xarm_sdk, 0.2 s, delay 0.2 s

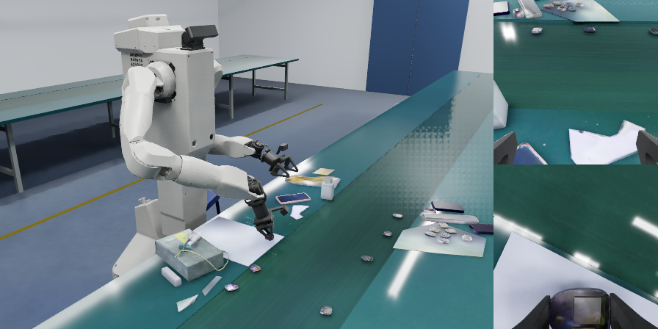R 558 -101 36, 31 15 -94, 47 -88 2, 42. L 445 263 162, 93 3 -38, 4 -100 0, 89. Camera 1376 -1436 904, -54 77 -34, 82 57 0
right.set_servo_cartesian([557.9, -101.4, 35.5, 179.0, -20.3, 28.1])
right.set_gripper_position(397)
left.set_servo_cartesian([444.9, 263.5, 161.5, 179.4, -67.9, 2.7])
left.set_gripper_position(839)

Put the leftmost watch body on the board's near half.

right.set_servo_cartesian([488.7, -116.6, 41.9, 179.7, -20.2, 34.9])
right.set_gripper_position(325)
